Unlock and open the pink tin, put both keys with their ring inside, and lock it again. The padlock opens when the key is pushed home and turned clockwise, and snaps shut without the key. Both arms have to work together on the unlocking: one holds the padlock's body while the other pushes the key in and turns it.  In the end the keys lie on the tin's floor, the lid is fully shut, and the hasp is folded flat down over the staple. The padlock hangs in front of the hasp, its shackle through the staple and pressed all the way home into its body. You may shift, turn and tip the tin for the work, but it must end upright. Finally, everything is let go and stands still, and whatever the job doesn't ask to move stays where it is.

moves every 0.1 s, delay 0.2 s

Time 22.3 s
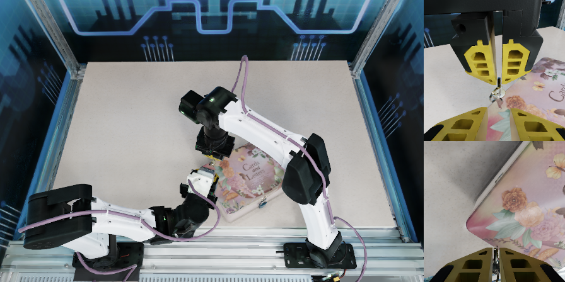C560 R501700349500600496593499464004 L498700342531520593595503468018

R507501498490500501497 L507498504
R507501495489499501497 L507499505
R507501496490499500497 L507499504
R507500496492500499497 L507499502
R508500495494500498497 L506498499
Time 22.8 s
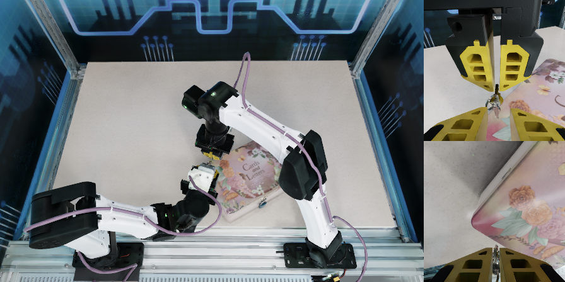C560 R500701350495599488593500464004 L498700345531520593595503468018

R508499495495500498497 L506498499
R508499496496500498497 L505498499
R508499497496500498497 L505498499
R507499498497500498497 L504498499
R505500499 L502499499
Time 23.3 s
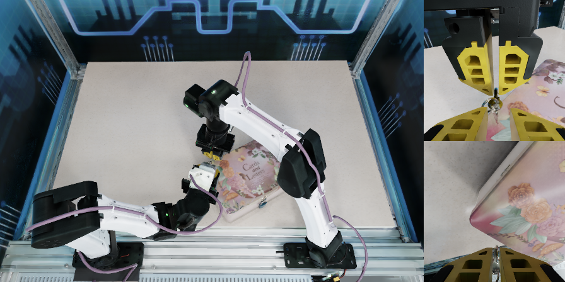C560 R501701349496599485593498464004 L499700345532520593594503466018

R503501499
hold
hold
hold
hold
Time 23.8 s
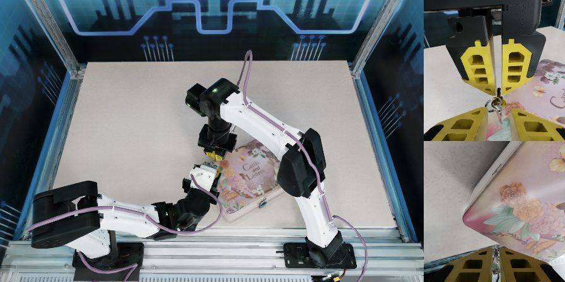C560 R502701349497598483593496464004 L500700345533520592594503465018

R499500500505500499497
R499499500509500497497 L499499499
R500498501513500495497 L499499498
R500497502517501495497 L499499498
R497493503520501496497 L499499497
R497488506523502498497 L498499497
R497485509520502500497 L498499498
R497486509516503502497 L497499498
